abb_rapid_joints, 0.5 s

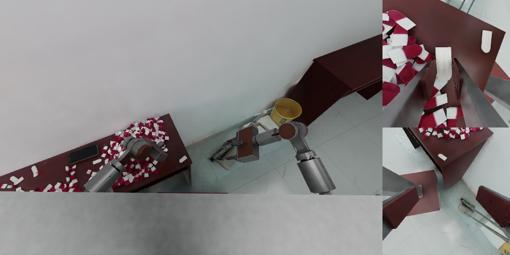R joints 112 -71 -109 -84 56 84 -63, 389 -182 199, 9 56 -82, 99 -17 -1, 84. L joints -87 -94 123 -85 -3 63 10, 434 175 56, 24 -31 -92, -67 -74 8, 21. Torso joints 280. Base. Camera 63 -1 974, 51 1 -86, 1 -100 -1
T_ROB_R: MoveAbsJ [112.0,-71.0,-108.9,-84.3,55.7,84.2,-63.2], vmax, fine, tool0;
T_ROB_R: g_MoveTo 84.0;
T_ROB_L: MoveAbsJ [-87.2,-94.5,122.9,-85.0,-2.9,63.0,10.0], vmax, fine, tool0;
T_ROB_L: g_MoveTo 21.2;
Set_torso [280.0];
Set_base [0.0,0.0,0.0];

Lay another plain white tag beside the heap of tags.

T_ROB_L: MoveAbsJ [-91.1,-100.7,133.1,-73.0,5.4,61.3,5.1], vmax, fine, tool0;
T_ROB_L: g_MoveTo 19.2;
